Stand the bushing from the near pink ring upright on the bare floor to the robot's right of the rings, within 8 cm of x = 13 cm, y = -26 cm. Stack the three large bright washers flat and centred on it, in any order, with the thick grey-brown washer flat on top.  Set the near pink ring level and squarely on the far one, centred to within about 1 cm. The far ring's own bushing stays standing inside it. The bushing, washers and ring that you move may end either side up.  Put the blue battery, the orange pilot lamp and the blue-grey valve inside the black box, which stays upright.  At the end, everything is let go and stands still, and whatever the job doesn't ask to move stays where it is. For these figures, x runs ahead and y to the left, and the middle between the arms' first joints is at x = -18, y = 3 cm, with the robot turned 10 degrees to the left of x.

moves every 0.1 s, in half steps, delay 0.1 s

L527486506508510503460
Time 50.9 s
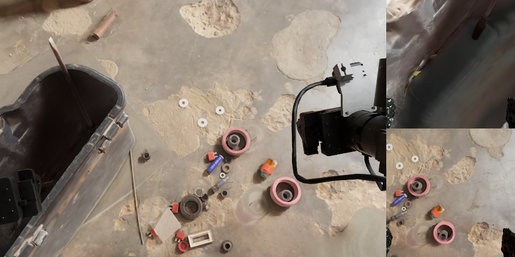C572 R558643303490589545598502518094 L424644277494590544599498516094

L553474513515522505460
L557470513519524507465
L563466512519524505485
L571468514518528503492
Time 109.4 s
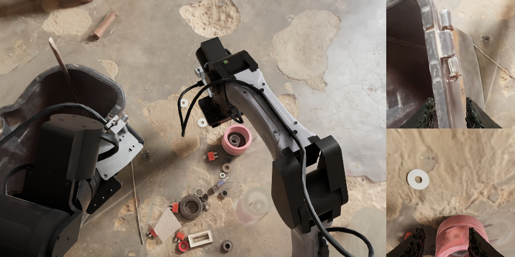C572 R517705327500600501591500541039 L459640288493585552566542438028

R450516506498490498500
R465522504500492500500
R475522504
R479518507
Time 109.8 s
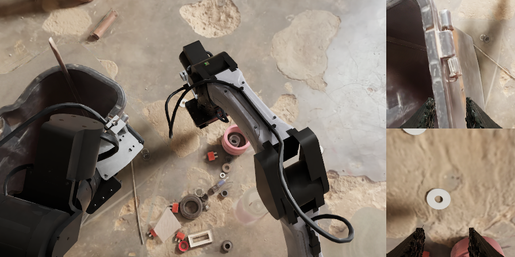C572 R511710328501600499589500545039 L459640288493585552566542438028

R478524509
R478526509
R479522507
R479522503
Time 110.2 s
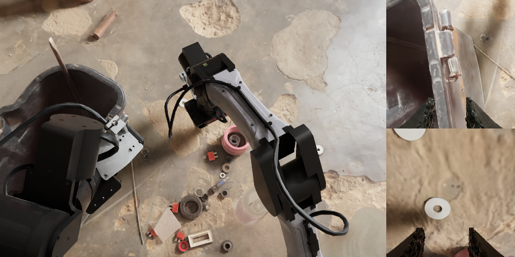C572 R510713329501600499589500545039 L459640288493585552566542438028

R482522501
R482522499
R484522497
R484522497
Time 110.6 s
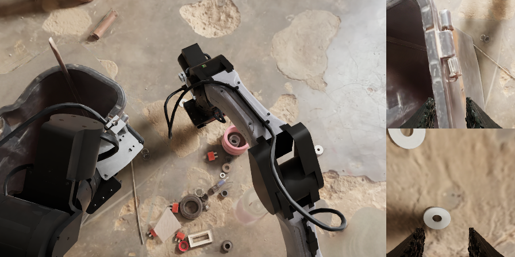C572 R510715330500600500589500545039 L459640288493585552566542438028

R484522497
R484520497
R485516495
R485512495
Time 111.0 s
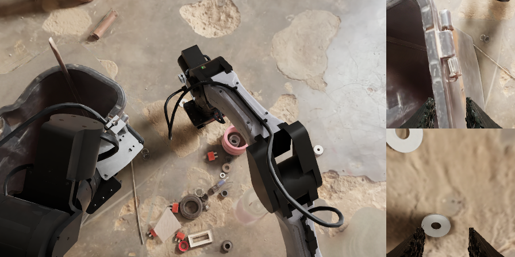C572 R509718330500600500589500545039 L459640288493585552566542438028

R485510495
R485510493
R487508494
R493506495
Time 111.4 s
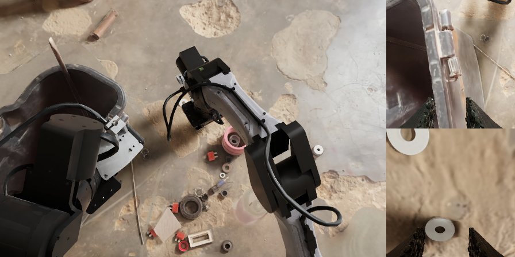C572 R508719330500600500588500547039 L459640288493585552566542438028

hold
hold
hold
hold
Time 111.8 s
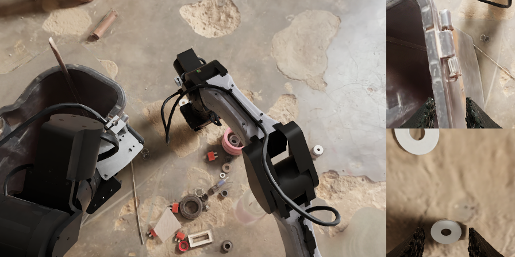C572 R507719329500600500588500547039 L459640288493585552566542438028

R502502500
R500506498498500498500
R503510496
R503512496
R503512494496500497500
R503516492
R503514492
R503514492
R503514492496500497475
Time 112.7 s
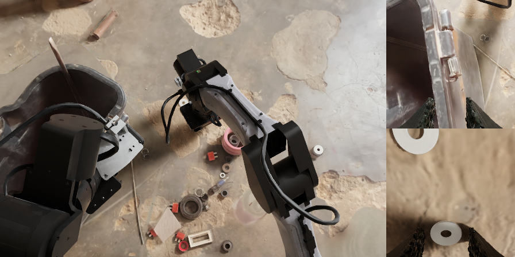C572 R507720329500600500588500547039 L459640288493585552566542438028

R503514492496500497475
R503514492496500497486
R505514493494500497492
R505514493494500497492
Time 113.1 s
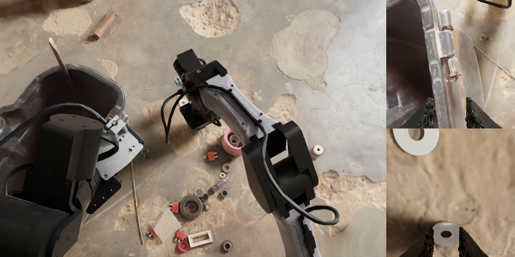C572 R507720329500600500588500547023 L459640288493585552566542438028

R503514492494500497492
R505514493
R505514493
R503484496498500498490
R500454498500500500490
R500454498
R500456498
R497458504
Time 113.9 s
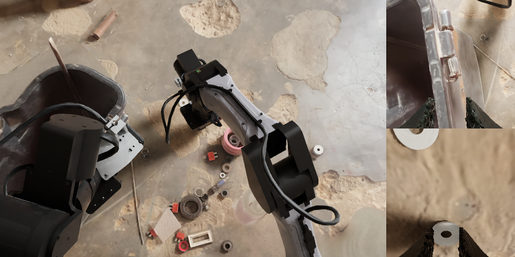C572 R508719329501600499588500547023 L459640288493585552566542438028

R497460508
R496460510
R497464508
R499474504
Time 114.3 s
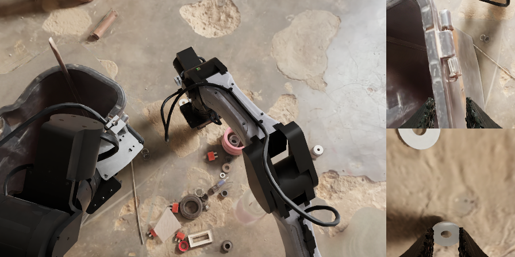C572 R508717329501600499588500547023 L459640288493585552566542438028

R500480502
R499480504
R499482506
R497484506
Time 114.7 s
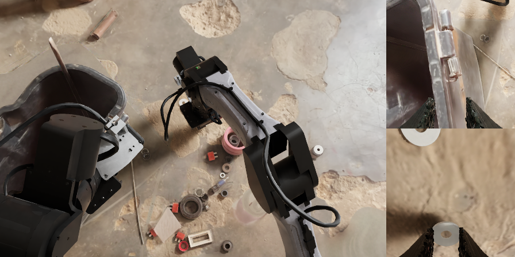C572 R508716328501600498588500547023 L459640288493585552566542438028

R497484506
R497488506
R499494504
hold
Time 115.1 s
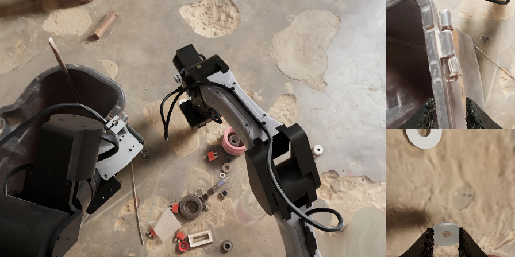C572 R507714329500600500588500547023 L459640288493585552566542438028

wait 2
R507480497
R513458496500502500490
R536442488500508500490
R555436483500512500490
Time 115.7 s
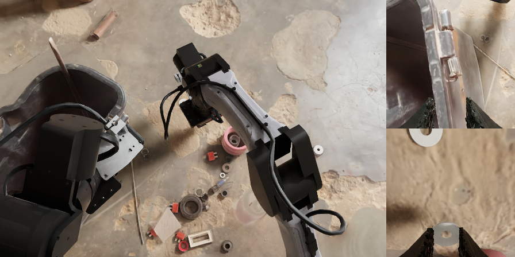C572 R508710329500600500588500547023 L459640288493585552566542438028

R552456482498510498490
R567482472492514497490 L527512498496506497500
R573504465489514494490 L556522495490514496500
R582510457487516494490 L578532492487518496500
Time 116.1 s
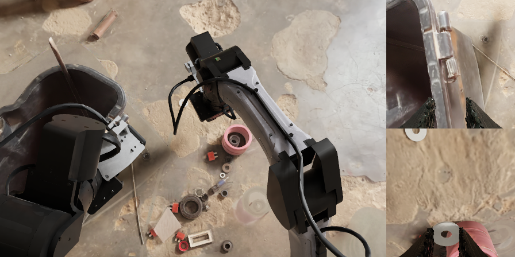C572 R515701327499600503591500542023 L462641288495586552564542436028

R566506470490514496490 L561532496488512496500
R565500472494514497490 L561546502482508497500
R568502470494516499490 L562556502478504496500
R581506464494518497490 L577564502476506496500
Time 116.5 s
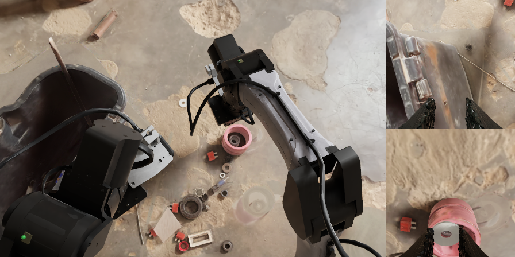C572 R524699324499600502593500536023 L472643286500587549558539429028

R565506476496516499490 L559554501478502496500
R562508480498516500490 L554556503478500496500
R562510480498518500490 L558560503478498496500
R575514474496522499490 L570570503476498498500
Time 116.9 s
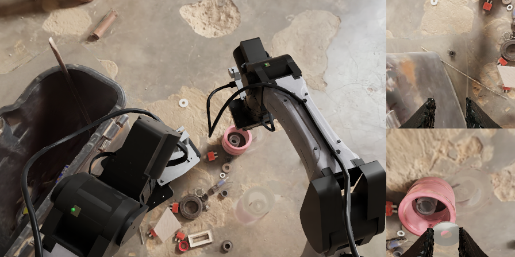C572 R536696319500600500597500526023 L482651286503592539555531422028

R561512484498518500490 L558560505480496497500
R559514485500518500490 L553560509480494497500
R562516482500518500490 L555562511480490497500
R573518475498522500490 L567574513478492496500
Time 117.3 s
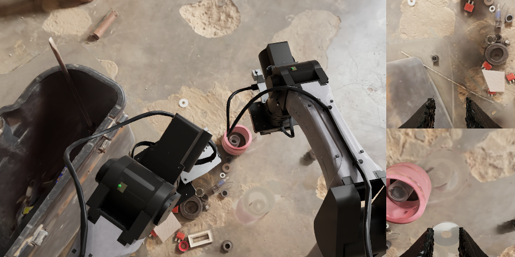C572 R546696316500600500599500516023 L490660286502595530554524419028

R561516486500520500490 L559560514482492497500
R559518487500520498490 L556556515485490495500
R561520484500520498490 L558556518485488495500
R573522477500524500490 L566564519483486495500
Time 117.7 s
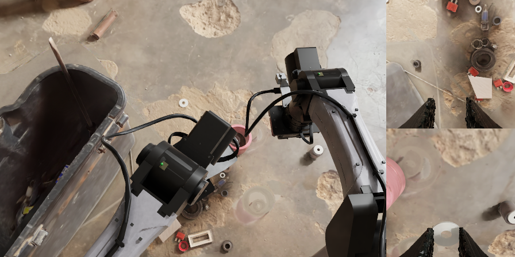C572 R555695313500600500600500506023 L497669286501598521555517418028

R561520484500522500490 L556556517484488497500
R557522487500520500490 L552560515484488497500
R555526487500520500490 L552562515486486500500
R564530482500524500490 L558574516484486501500
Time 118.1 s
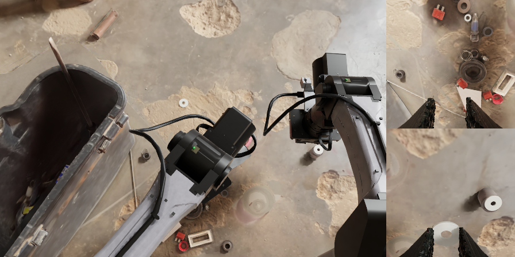C572 R565696310500600500600500493023 L504678287499599513558511419028

R553526484500520500490 L549564512486488502500
R546526489500516500490 L543570511484488501500
R540530492502514500490 L541570511484488501500
R544534489500516500490 L546580514483486503500
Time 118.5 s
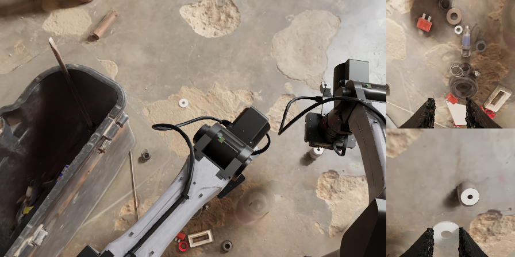C572 R573697308500600499599500483023 L511688289497600506560507420028

R540542490500514500490 L545592507481488507500
R529546499500510498490 L540590504483488507500
R516544501 L528568503485490506500
R510548504 L520556503489492504500
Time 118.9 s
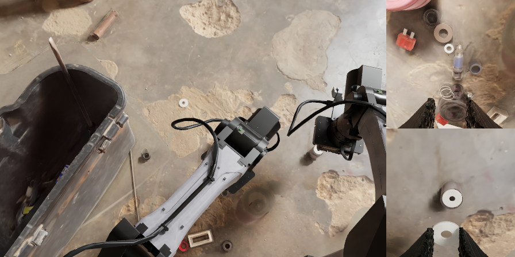C572 R578700306500600500597500476023 L517700290494600499563503422028

R510550504 L516550503489494504500
R508552501 L512546500489496506500
R508552499 L511548498489496506500
R506554499 L507544495489496508500
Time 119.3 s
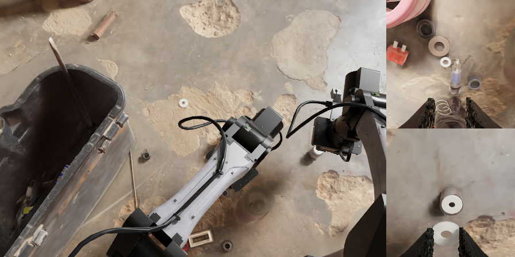C572 R578702307501600501597500476023 L519705292492600496563502423028

R507554497494502501490 L503540492489496508500
R507552497493502503490 L503534492491496507500
R505552495491502503490 L498534489489496508500
R505554495491502503490 L498534489489496508500
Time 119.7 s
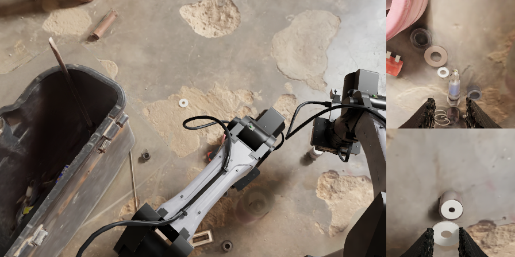C572 R579703308501600503597500476023 L521708292492600495563502423028

R505552493491502503490 L496534489489496508500
R506554491491502503490 L494536487487496508500
R506552491491502503490 L494532487489496508500
R506550491491502503490 L494530487489496508500
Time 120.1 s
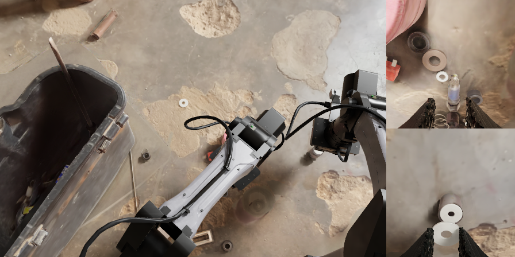C572 R579705308501600503597500476023 L521710292491599495563502423028

R506548491491502503490 L494528489489496508500
R504546490491502503490 L494524489489496506500
R504546490491502503490 L494522489489496506500
R503536492492502501490 L492522487489496506500
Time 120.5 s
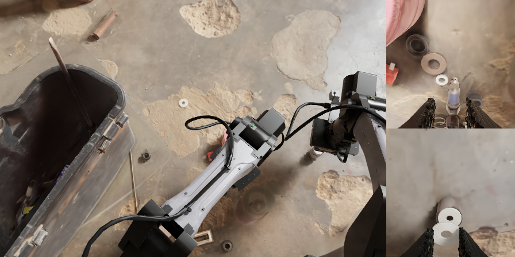C572 R579707308501600502597500476023 L521711292491599494563501423028

R502520498 L492520487491496509500
R502504502 L490518486491496509500
L492510489493498505500
L495502491
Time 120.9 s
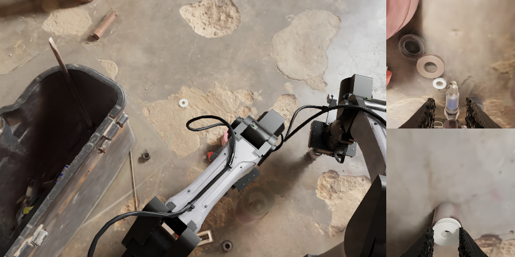C572 R580711308501600500597499475023 L520714291488599491564501423028

L497498495
hold
hold
hold
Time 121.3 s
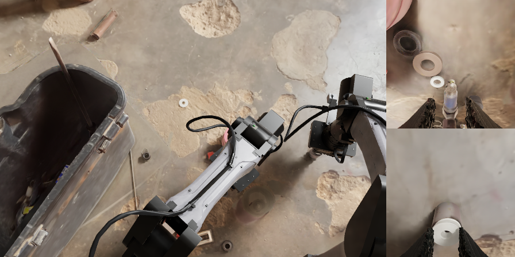C572 R580711308501600500597499475023 L520714291488599490564500424028

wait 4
L498506498500506502500
L498510498500512500500
L500514498500516500500
L502516500502520500500
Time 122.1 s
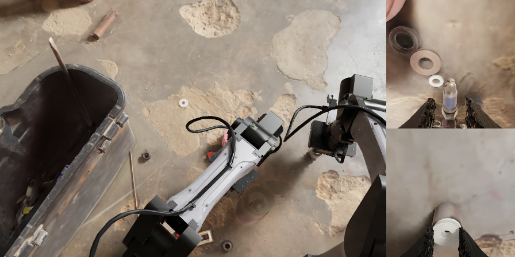C572 R580711308501600500597499475023 L519715290486598488564500423028

L509514508505518497500
L511516510507514495500
L510512514507510495500
L510506516507508495500
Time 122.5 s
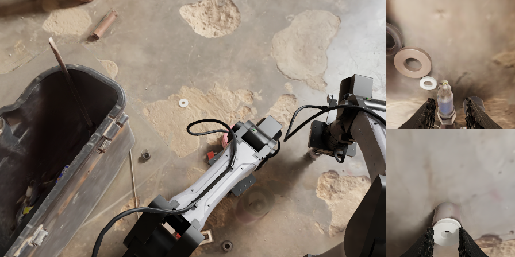C572 R580711308501600500597499475023 L519717288485598487560498420028

L510506516507508495500
L510506516507508497500
L510506516507508497500
L510506516507506497500
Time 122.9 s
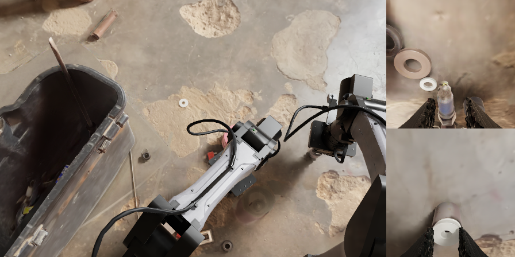C572 R580711308501600500597499475023 L519717288485598487560498420028

L510506514507506497500
L510506512507504497500
L508506511507502497500
L507504509
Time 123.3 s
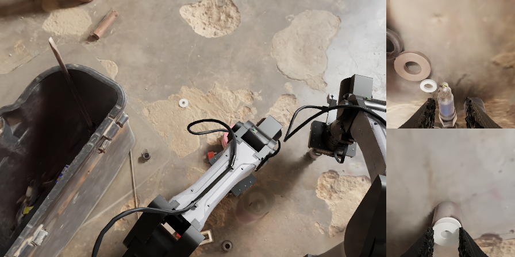C572 R580711307500600500597499475023 L519717288485598488558498418028

L505504507
L505504505
L503504505
hold
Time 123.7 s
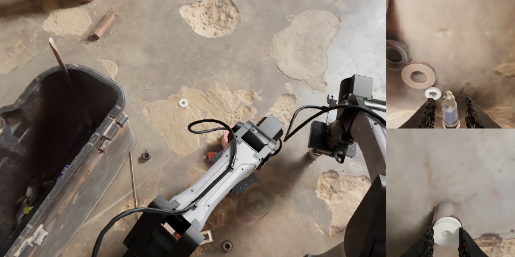C572 R580711307500600500597499475023 L521718291488599492557500418028

L489500490495500503500
L487498490495500505500
L489496490495500505500
L491496492
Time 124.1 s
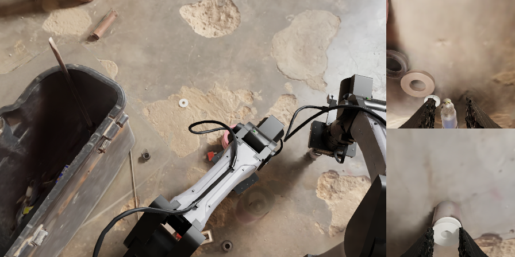C572 R580711307500600500597499475023 L521719291488599492557500418028

L491496492
L491496494
L494496497
L498496500
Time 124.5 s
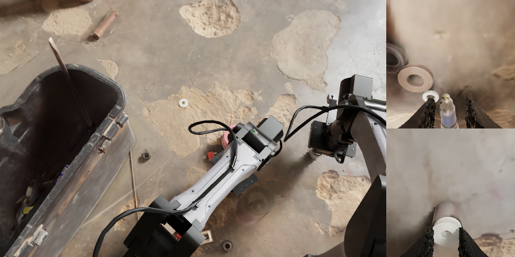C572 R580711307500600500597499475023 L520719290487599490557500418028

hold
L501498504
L501500504
hold
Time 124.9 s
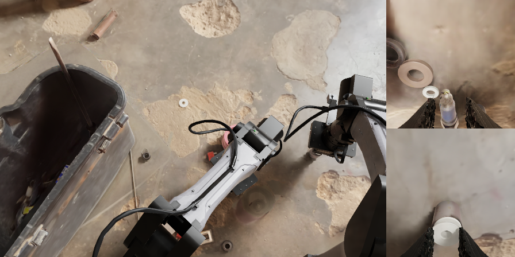C572 R580711307500600500597499475023 L520718290486599490557500418028

hold
hold
L502502500500500498478
L500502500500500498478
L502504500500500500490
